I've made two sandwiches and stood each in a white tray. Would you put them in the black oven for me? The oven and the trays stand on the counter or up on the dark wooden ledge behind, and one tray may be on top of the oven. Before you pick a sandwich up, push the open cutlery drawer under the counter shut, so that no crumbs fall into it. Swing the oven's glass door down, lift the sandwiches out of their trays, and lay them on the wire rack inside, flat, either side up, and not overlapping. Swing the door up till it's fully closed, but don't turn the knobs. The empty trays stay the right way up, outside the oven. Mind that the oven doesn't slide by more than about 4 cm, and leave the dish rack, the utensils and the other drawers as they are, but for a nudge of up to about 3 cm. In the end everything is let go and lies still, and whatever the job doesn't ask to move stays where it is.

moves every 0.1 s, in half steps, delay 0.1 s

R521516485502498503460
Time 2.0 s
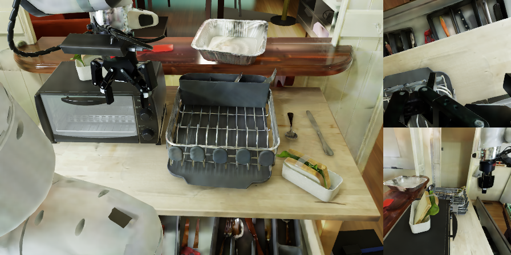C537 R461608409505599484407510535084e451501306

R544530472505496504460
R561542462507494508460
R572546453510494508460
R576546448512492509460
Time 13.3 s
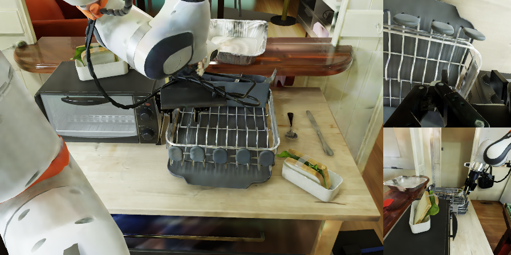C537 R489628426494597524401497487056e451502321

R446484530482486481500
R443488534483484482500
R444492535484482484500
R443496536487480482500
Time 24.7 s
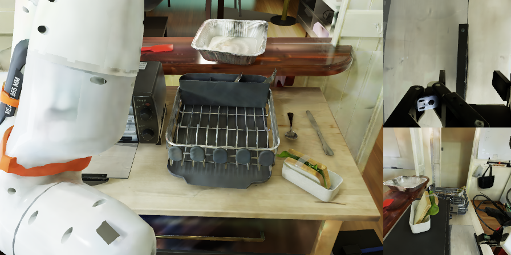C537 R417662415535591523499525403062e468518360

R505498481498504504500
R503496489
R501496495
R499496498
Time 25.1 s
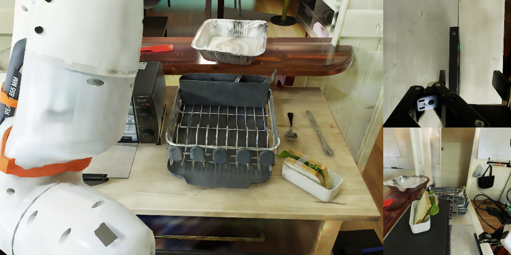C537 R418662412534592520497523403062e468517358

hold
hold
hold
hold
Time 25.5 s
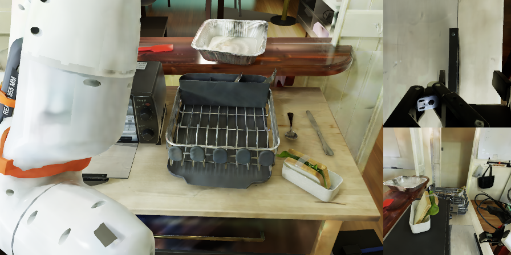C537 R418661412534592521497523403062e468516357

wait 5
R494458517500498504510
R491414536502494508510
R493374558506492510508
R505350571511488507500
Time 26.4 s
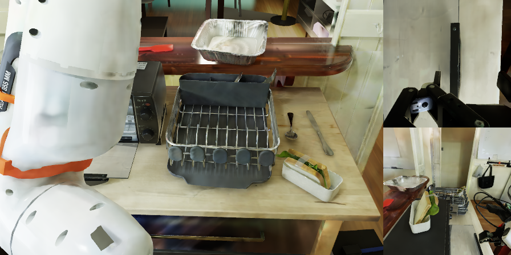C537 R415656413530594519496521402072e468514353

R515366565513488502500
R525394555512488497500
R529400553512488497500e540488450
R525396562511486503500
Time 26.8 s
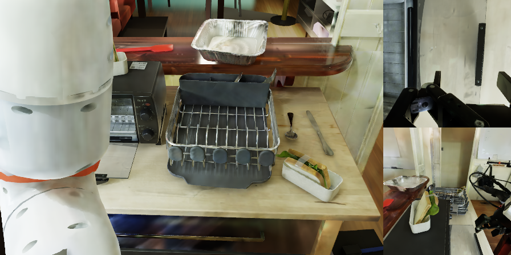C537 R414636423524594526500527404072e465505336

R523376577511484510500
R524360595512482516500
R528352602513480518500
R533364599513480518500
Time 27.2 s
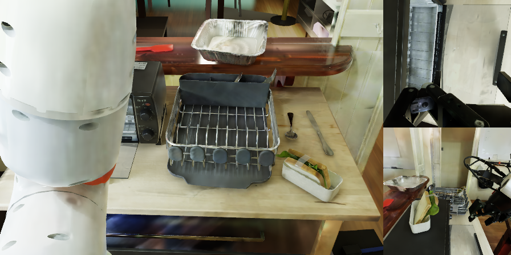C537 R417621434519592533506532406072e473506334

R535376593514480515500
R534396585514480512500
R534410580514480508500
R533422578516480507500
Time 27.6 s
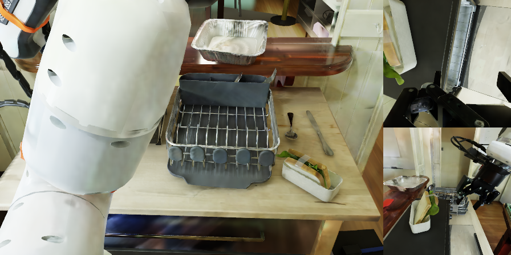C537 R420605447507591540512539409072e486509333

R535430582516480507500
R535440582516480507500
R533450578516482507500
R525458569515484505500
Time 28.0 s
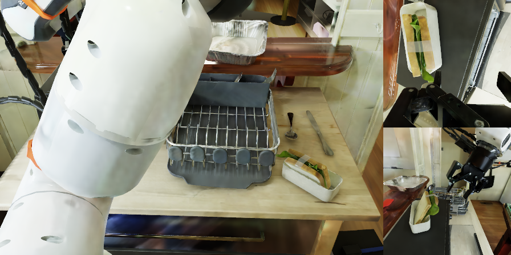C537 R425596457501589546519545413072e492512334

R516470551510488506500
R512476544509490504500
R510480541509490504500
R510480541509492504500
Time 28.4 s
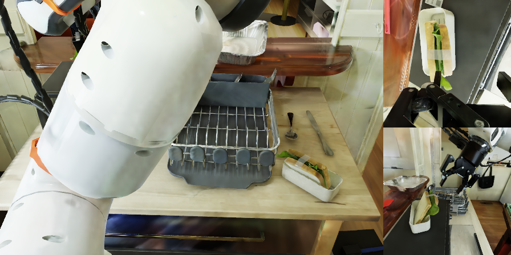C537 R427593463496587550522549416072e495514335

R511482538508492502500
R511482538507492503500
R511484535507492503500
R511484535507494503500
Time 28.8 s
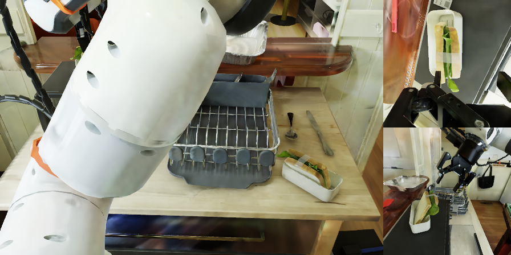C537 R428591466494585551524551418072e496515336

R510486533507494503500
R510488529505496501500
R507490524505496501500
R505492520
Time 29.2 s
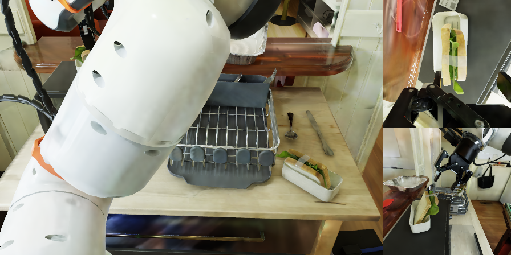C537 R429590468492585552525553419072e497516337

R506492518
R506492518
R506494518
R505494516
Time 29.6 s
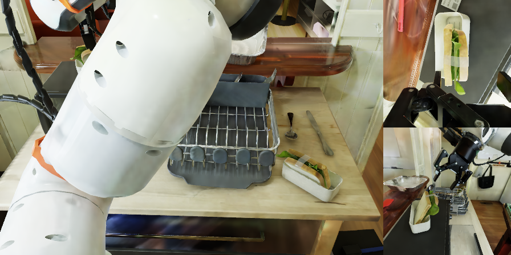C537 R429590469492584553525553419072e498516337

R503496510
R500498504
hold
hold
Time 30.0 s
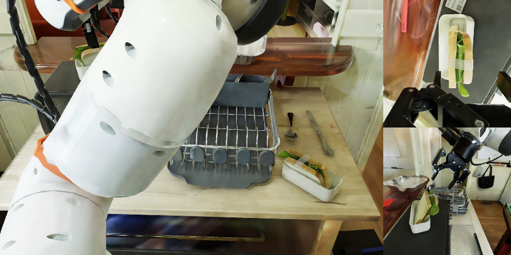C537 R429589471490584554525555420072e499517338

hold
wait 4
R496524516
R490546534
R486554543
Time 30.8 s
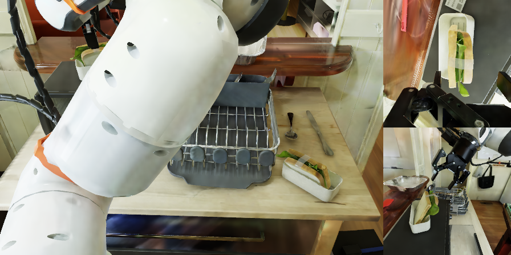C537 R429591472490584554526554420072e499518340

R486562550
R486564555
R491554547
R493542539
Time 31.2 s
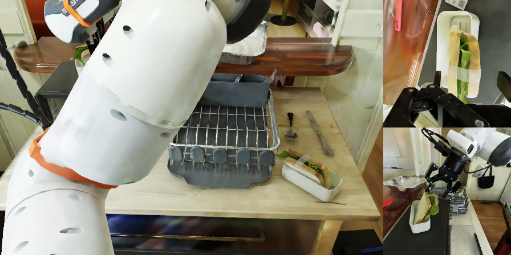C537 R427601478490584553528553420072e496520348

R494520525
R495508515502504503500
R496502509500504504460
R497500507501504506460
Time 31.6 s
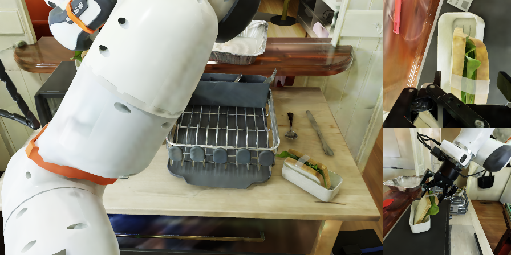C537 R427605481492584553528553420070e494522352

R496502505501504506460
R495502503500504504460
R496504500500502504460
R496502500499502503460
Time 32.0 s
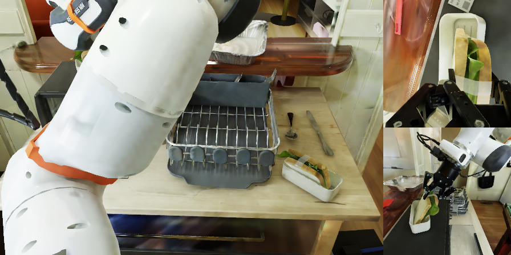C537 R427605482491584554527554420039e494522352

R496494498499502503462
R497484495499500503462
R500454488500500500462
R502422480
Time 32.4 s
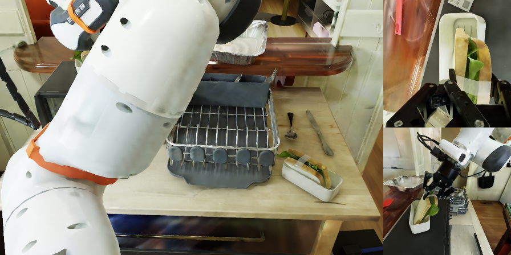C537 R426604482491584554526554420038e495522352

R507386468
R517364458
R519400461494500494490
R518444468495498491490e487468454
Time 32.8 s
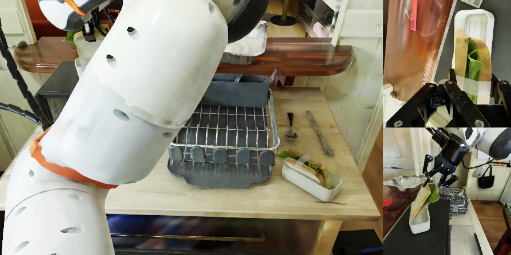C537 R425588481488582556523557421038e496520347

R515486475492498491490e481474472
R513504478492498491490
R513506478492498491490
R514506480494498490490
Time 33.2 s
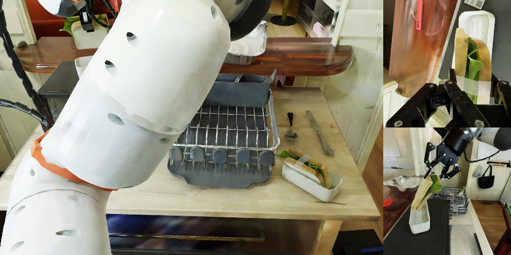C537 R426583479488582556523557421038e497518344

R510502482495498491490
R508500486499500494490
R504500491
R502500496
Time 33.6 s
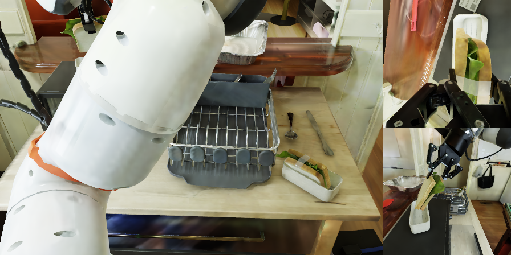C537 R427584477490584554526554420038e495517342

hold
hold
R498498504
R498498504
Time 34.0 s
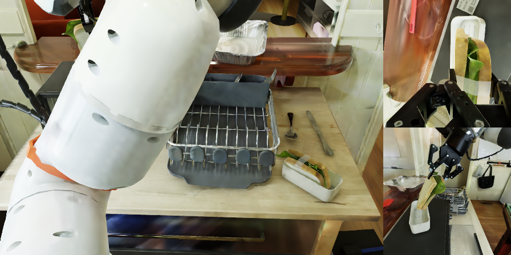C537 R428584477492584554526554420038e494516342

R495498503
R495498503
R495498503
R495498503
R495498503
R495498503
R497500502
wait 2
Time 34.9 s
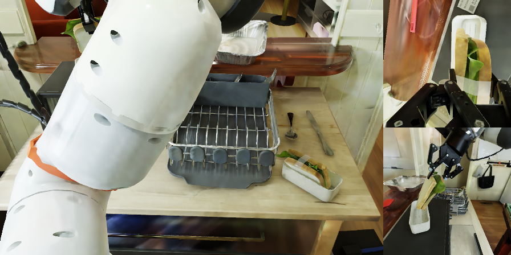C537 R428584477491584554526554420038e495516342

hold
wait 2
R494502474504506500490
R491502445508512502490
R489508418513516502490
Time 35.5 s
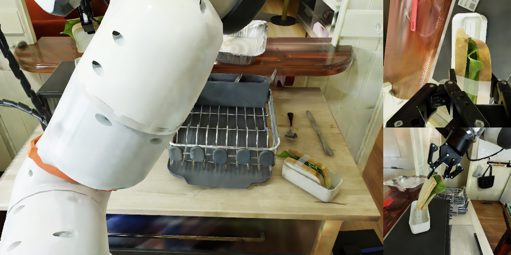C537 R426584476489583554524555420038e495516340

R494516404515520498490
R496526400516522495490
R495534401514522496490
R489540404514522496490
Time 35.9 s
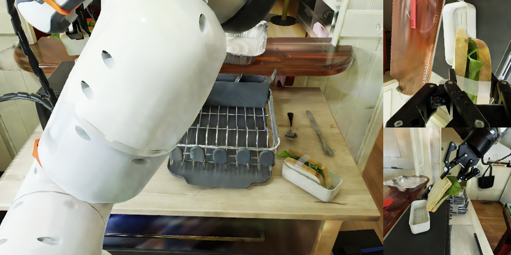C537 R422583463492579561517561423038e496513330

R487542408515522498490
R485544411515520498490
R484546414514518501490
R483548417514518501490
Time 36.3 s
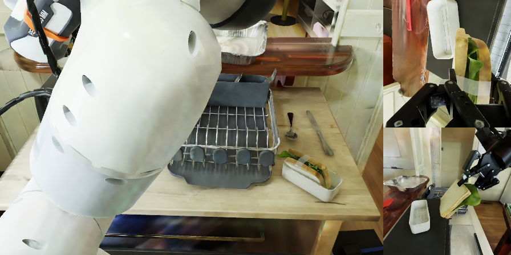C537 R418588449497574567510567426038e494510322

R485548420514518501490
R485550423513518499490
R487552427513518499490
R488556433515516498490
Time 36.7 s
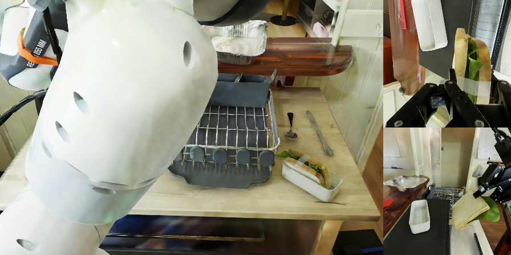C537 R412595437500570571503571430038e492508317

R489560439515514498490
R491568450515514498490
R489574458515512498490
R485580471515510498490
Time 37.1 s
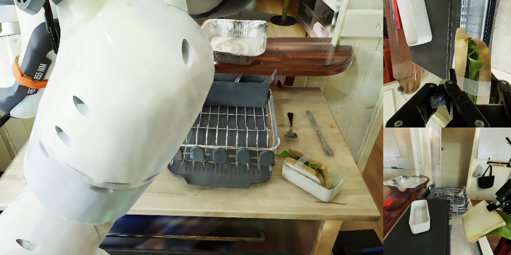C537 R407604427501567575499575433038e489507317

R482584481516508495490
R485590498516506495490
R486594511514504496490
R491596528514504496490
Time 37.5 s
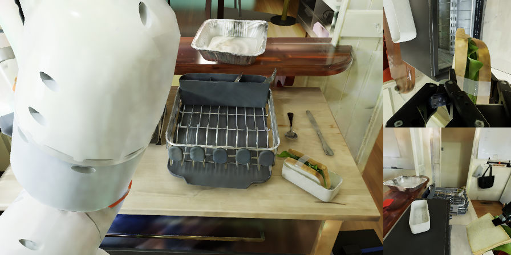C537 R403616421502563578497578437038e479504321

R494596541512502497490
R493592555511498498490
R495592566511496498490
R496582584521498497490
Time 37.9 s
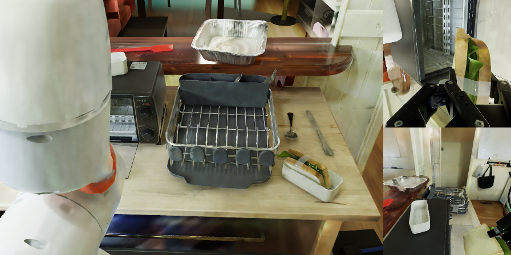C537 R403629423501559580496580441038e460503326

R497572597529500494490
R493556583527500495490
R492552588534500494490e303572512
R490548592539500495490e305590513
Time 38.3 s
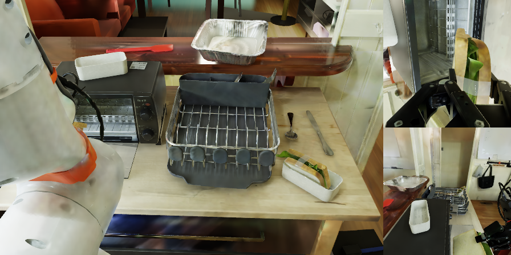C537 R404639433502552586496586448038e437507330

R491538580535498496490
R490542585539498495490
R491546591542496496490
R492538577536496497490
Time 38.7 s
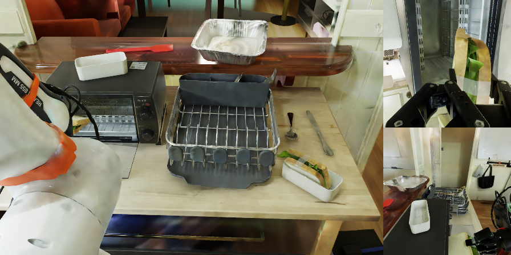C537 R403644443503537593497593463038e416516332

R497538585524496497490
R500530598513498499490
R501518607509498499490
R503512591
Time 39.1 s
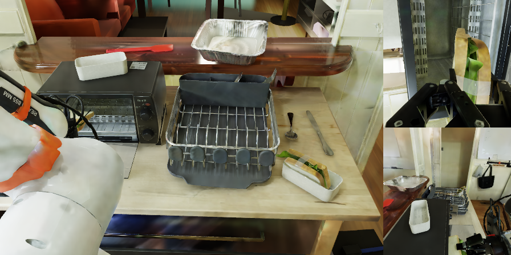C537 R402648453503527596498596473038e404527335

R503516580
R502518566
R498520559
R498520552
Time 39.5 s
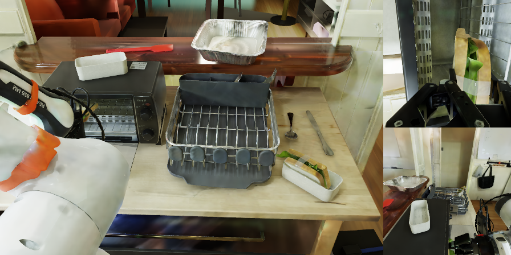C537 R403649463503525597499597475038e402532340

R498518543
R499518538
R500516535
R501516532e491528520
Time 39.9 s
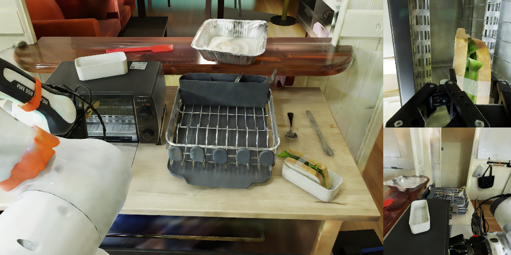C537 R403650468503525597499597475038e401535343

R501516532e491526520
R501516532
R503514528
R504510523
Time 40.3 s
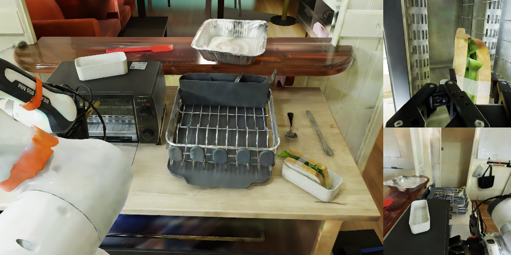C537 R402651471503525597499597475038e400537344

R506508518
R504506514
R504506514498498501514
R505506513498498501512
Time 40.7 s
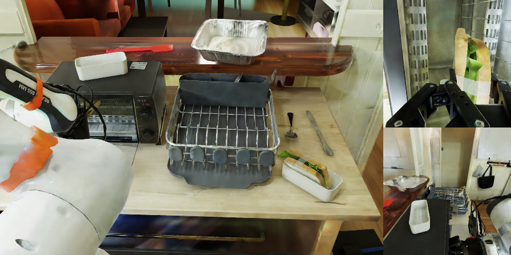C537 R402651472503525597499597475038e399538345

R505506513500498500512
R505506509500500500505
R500506504
R497504499
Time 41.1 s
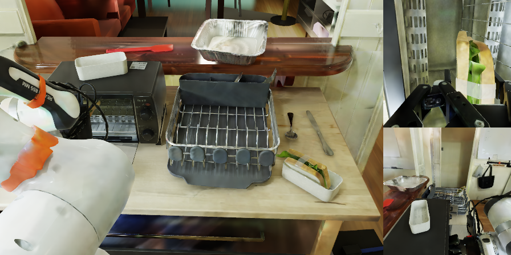C537 R404652474503525597499597475050e400539346

R496502498
R498502497
R498500497
hold
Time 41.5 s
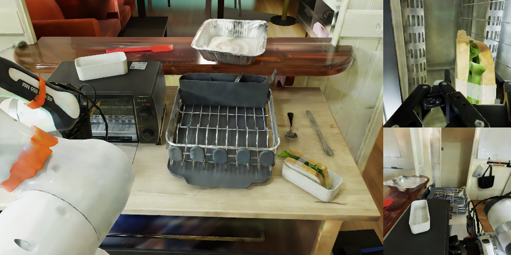C537 R403652474502526597499597474050e399539346

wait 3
R502496471491500501500
R502494441480500502500
R500484414480500502500
R500470395485500502500
R502460385490498499500
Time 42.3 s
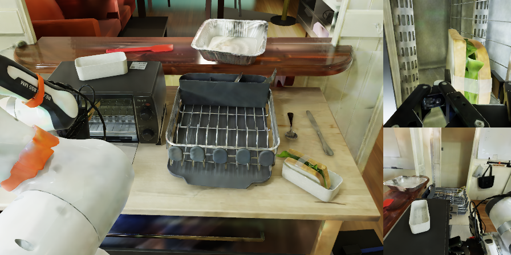C537 R402654468502532595497595468050e401536344

R505454383486498497500
R508450384482500497500
R512446386476502498500
R514442387473502497500
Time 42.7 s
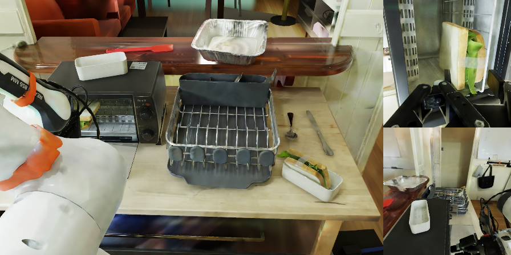C537 R401650454501539592498592461050e406527337

R544450402474514499522e609406452
R571458416476524503522e606420463
R585470428478528502519
R591480434479532503510
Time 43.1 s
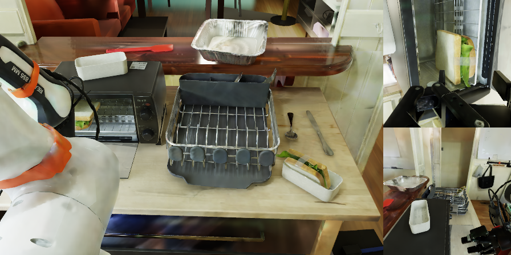C537 R406643444506549587494587452067e417516331

R595486437479534503500
R589490438479532503500
R591492437479530503500
R592494436477532504500
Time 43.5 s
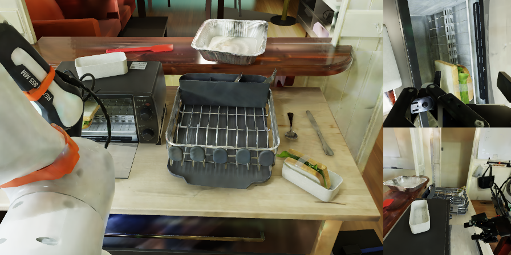C537 R419640439520556581483583447072e428510329

R591496437477530504500
R592498436477532504500
R595502432475532505500
R594506430474532506500
